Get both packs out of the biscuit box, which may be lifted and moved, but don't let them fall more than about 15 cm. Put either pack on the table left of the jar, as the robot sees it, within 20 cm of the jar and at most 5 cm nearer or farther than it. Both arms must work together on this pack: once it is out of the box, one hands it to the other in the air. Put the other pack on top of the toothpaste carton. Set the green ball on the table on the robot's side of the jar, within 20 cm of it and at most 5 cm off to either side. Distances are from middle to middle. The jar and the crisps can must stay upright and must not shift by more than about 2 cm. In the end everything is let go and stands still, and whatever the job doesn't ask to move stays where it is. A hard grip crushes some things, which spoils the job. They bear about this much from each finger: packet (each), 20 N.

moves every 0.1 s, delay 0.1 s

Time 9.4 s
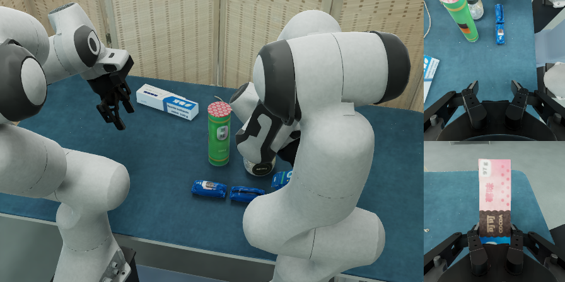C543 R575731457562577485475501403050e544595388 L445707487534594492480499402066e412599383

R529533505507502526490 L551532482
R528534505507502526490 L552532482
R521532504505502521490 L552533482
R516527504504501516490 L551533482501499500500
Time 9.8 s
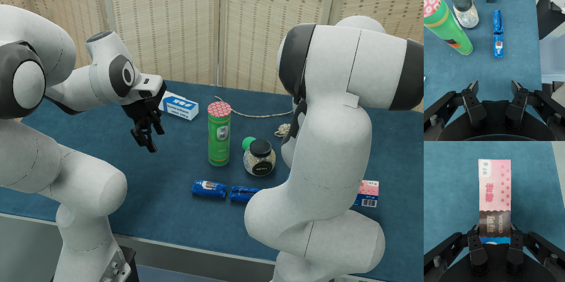C543 R587745458530595492472500404050e553596393 L466720479534594493480499402066e413598390

R506519504502501507490 L551533482
R501514503 L551532482501498500500
R500508501 L544526485
R500506501 L535521489
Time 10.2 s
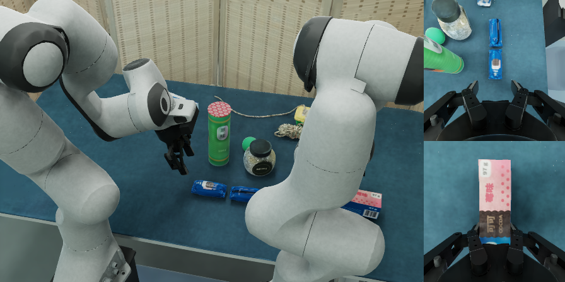C543 R589753459520598494471500404050e559598401 L486733471533594493482500402066e420594406

R502502501 L517510496
L505503499
L498498501
L498498500
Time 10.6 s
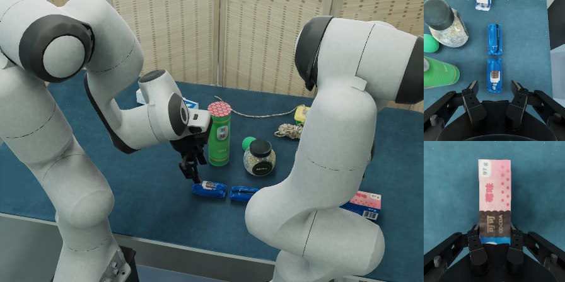C543 R589754459520598494471500404050e560599402 L493737469534594494482500402066e428594413

hold
hold
hold
hold
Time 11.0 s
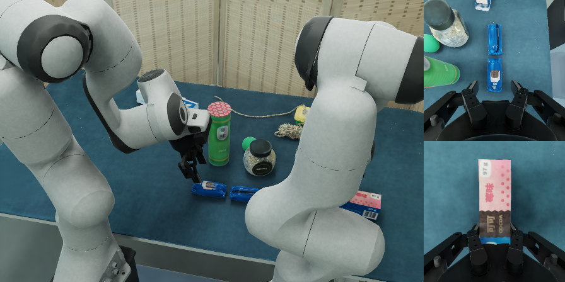C543 R589754459520598494471500404050e560599402 L493737469534594494482500402066e428594413

hold
hold
hold
R500500500500500500518 L504508500
R500500500500500500518 L507516499
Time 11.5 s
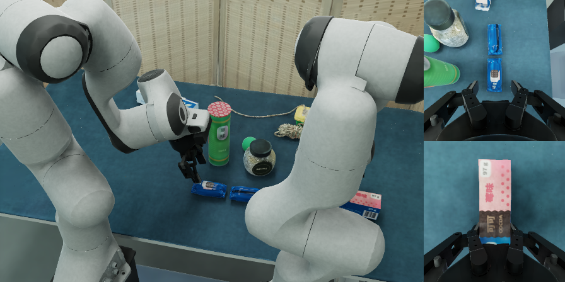C543 R589754459520598494471500404050e560599402 L493737469534594494482500402066e429594414

R499499500500500500517 L511528499
R499498500500500500509 L513533499
R497486500 L513531500
R495475500 L512527500
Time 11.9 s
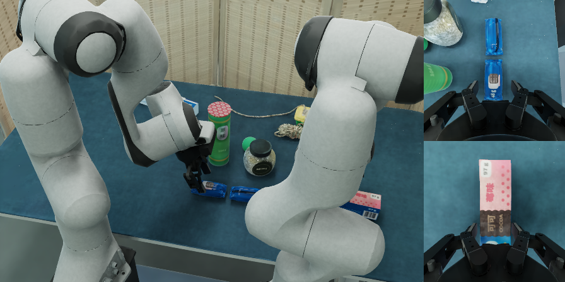C543 R589753459520598494470500404068e559598401 L497748468533594493482500402066e442596422

R480468501500498505500 L508516500
R468471501501497510500 L504509500
R452483500503496517500 L501502500500500500470
R445491500504496519500 L500501500500500500470
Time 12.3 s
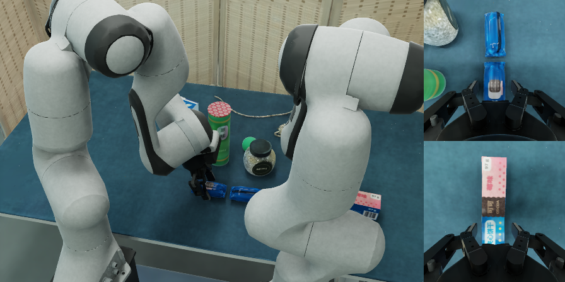C543 R580742460511599497473500404068e552595389 L499754468534594494482500402063e451599426

R440496500504496522500 L500501500500500500475
R441495501505495522500 L500501500500500500485
R443493502505495522500 L500501500500500500494
R443494501505495522500
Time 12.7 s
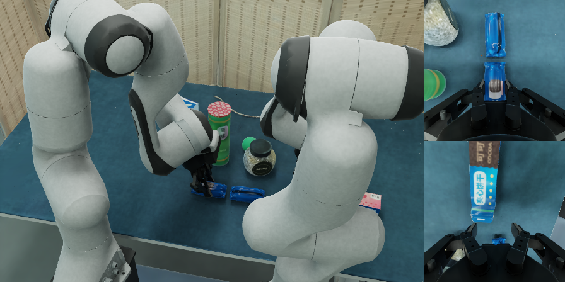C543 R556739461481598502480498402068e549594382 L499754468534594494482500402036e451599426

R452496501504496518500
R462496503504497515500
R482499501502499507500
R495500501
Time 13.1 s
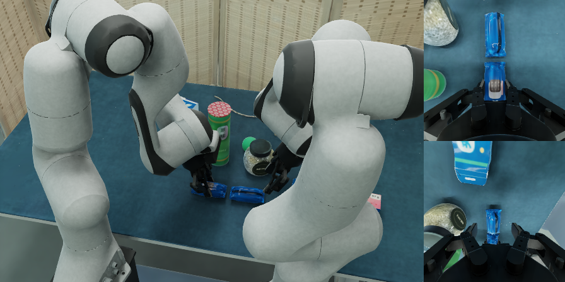C543 R538738461459591506485499401068e550594381 L499754468534594494482500402035e451599426

R502501500
hold
hold
R498508500 L500489500
R496515501 L500478500
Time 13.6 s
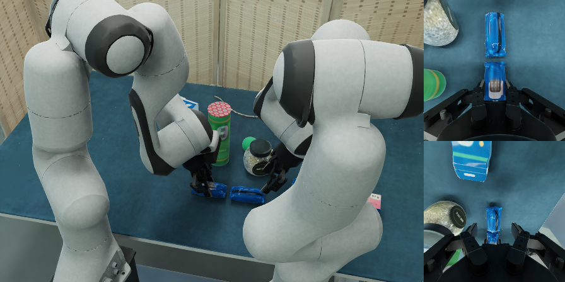C543 R537738461458590506485500401068e549594383 L499754468534594494482500402035e449599426

R491527503500499500500 L493466508
R488532505 L484464515500501500500
R487530505 L469476531500504501500
R488526504 L461486543500505500500
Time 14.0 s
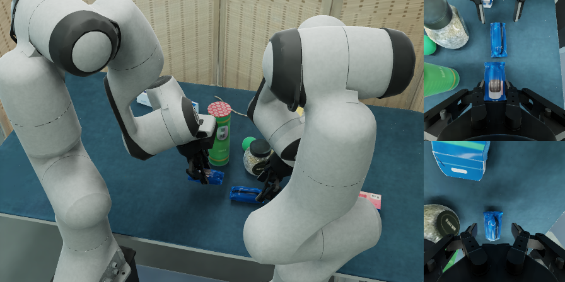C543 R534748461458591505486499401068e547596395 L495742473534594494480501402035e437595421

R492514503 L460494552499505500500
R496508502 L466494554499506500500
R499502502501499500468 L475493557500506501500
R499501501501499500468 L478493559500506500500
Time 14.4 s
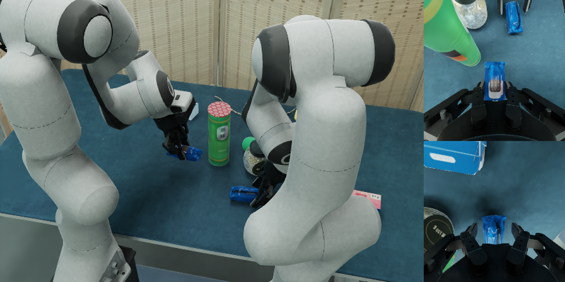C543 R531754462458590505486499401066e544599404 L480739494533594491473500404035e433596425

R500501500500500500471 L483493561499506500500
R500500500500500500481 L485492563499506500500
R500500501500500500491 L488492565500506500500
L489492565500506500500
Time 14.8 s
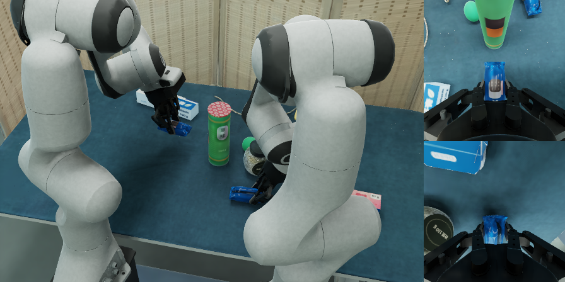C543 R531754462458590506486500401036e544599404 L472736519532594488465500406035e439600439

L489493565499506500500
L489492565499506501500
L490491566500506500500
L490491566500506500500
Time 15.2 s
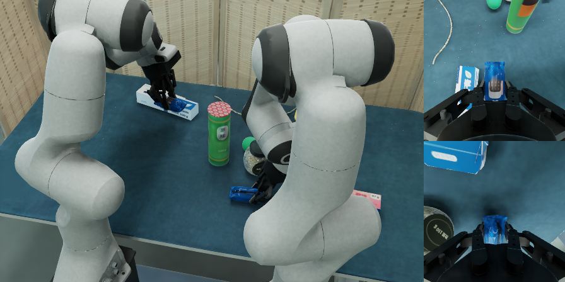C543 R531754462458590506486500401036e544599404 L467734546531594486457500410035e445610454

L491493555499505500500
L493494545499504501500
L498495522
L501495507
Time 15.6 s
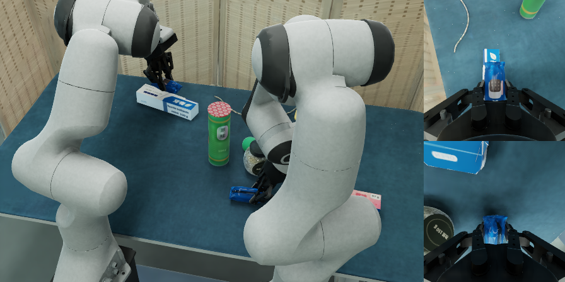C543 R531754462458590506486500401036e544599404 L463732566530594483451500413035e446621468

L501497498
L500497500
L500497501
L500497500
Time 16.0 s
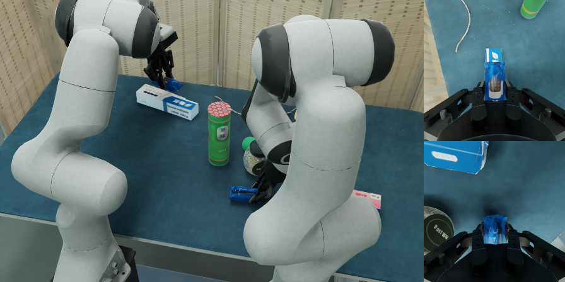C543 R531754462458590505486500401036e544599404 L463732567530594483451500413035e445622469

L501498500
hold
hold
hold
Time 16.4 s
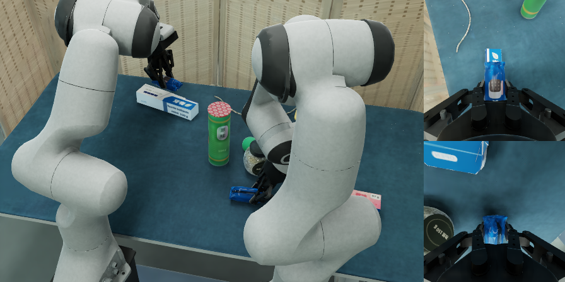C543 R531754462458590505486500401036e544599404 L463732567530594483451500413035e445622468

hold
R500490500 L500504500
R500479500 L500508501
R491467501500503500500 L501516501
R483463501500506500500 L501520502
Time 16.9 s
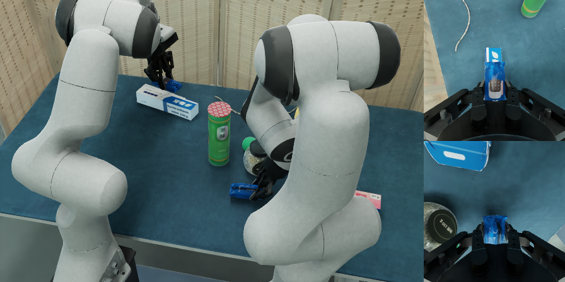C543 R530749463458591506486499401036e545597399 L463734567529594483451499413035e446623469

R465471505500512500500 L501520502
R452477510500517500500 L500518502
R444483512501519499500 L501511501
R444482513501519499500 L502507501
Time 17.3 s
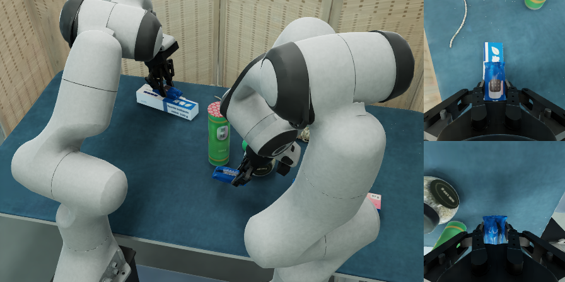C543 R516738466459590513467499406036e544594386 L463741567529594483451499413035e446626471

R455483512501516500500 L501502501
R465486508500513500500 L501502501
R485494505500507500500 L501501501
R495499501 L501501501
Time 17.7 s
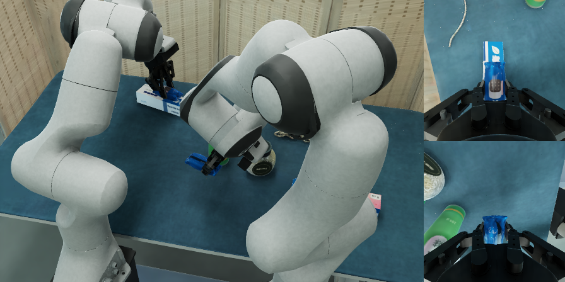C543 R498732470463591522448499415036e540594384 L463742567529594483451499413035e446626472

R503501500
R502499500
hold
hold
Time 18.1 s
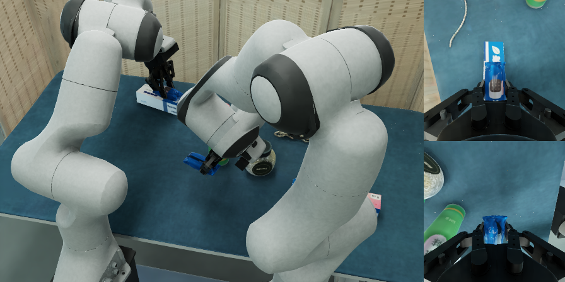C543 R498732470464591522447500415036e540594385 L463742567529594483451500413035e446626472

hold
hold
hold
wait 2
L500500500500499500528
